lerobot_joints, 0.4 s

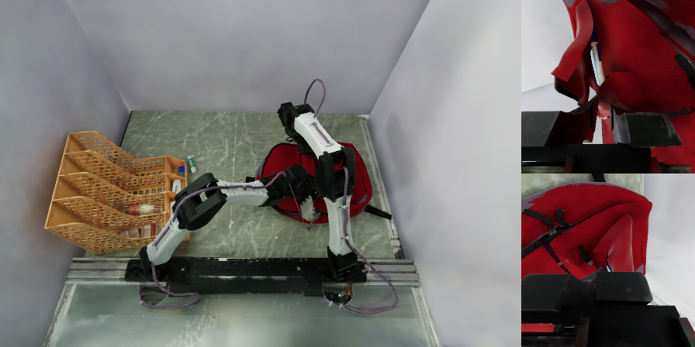R joints 20 129 118 -81 39 31, 407 -257 127, 19 -61 -77, -24 -79 56, 0. L joints -63 130 90 10 7 93, 309 -243 90, 29 -81 -50, -20 46 -86, 21. Camera -185 -18 960, 52 -2 -85, 0 -100 3
{"right_j1.pos": 19.7, "right_j2.pos": 129.2, "right_j3.pos": 118.2, "right_j4.pos": -81.0, "right_j5.pos": 39.1, "right_j6.pos": 30.6, "right_grip.pos": 0, "left_j1.pos": -63.2, "left_j2.pos": 130.2, "left_j3.pos": 89.8, "left_j4.pos": 9.6, "left_j5.pos": 7.5, "left_j6.pos": 92.8, "left_grip.pos": 25}

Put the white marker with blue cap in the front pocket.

{"right_j1.pos": 19.7, "right_j2.pos": 129.2, "right_j3.pos": 118.2, "right_j4.pos": -81.0, "right_j5.pos": 39.1, "right_j6.pos": 30.6, "right_grip.pos": 0, "left_j1.pos": -62.9, "left_j2.pos": 129.4, "left_j3.pos": 89.7, "left_j4.pos": 10.7, "left_j5.pos": 6.7, "left_j6.pos": 92.4, "left_grip.pos": 27}
